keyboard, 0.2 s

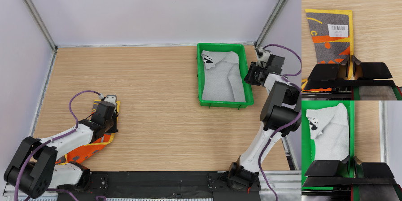R 458 900 645, -5 68 73, 98 16 -8, 12. L -189 932 415, 11 79 60, 99 -7 -9, 9. Camera 954, -2 86 50, 100 2 0

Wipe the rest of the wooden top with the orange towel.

R> x12 L> a18 r1 s7 k1 e2 l1 x9
